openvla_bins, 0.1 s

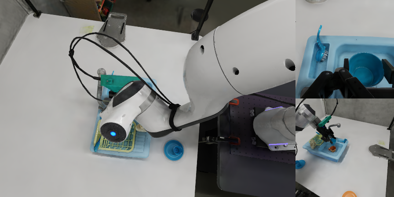R -86 -45 702, 1 -39 92, 100 7 2, 57. Camera 829, 0 -32 -95

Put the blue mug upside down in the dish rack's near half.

128 128 128 128 128 128 49
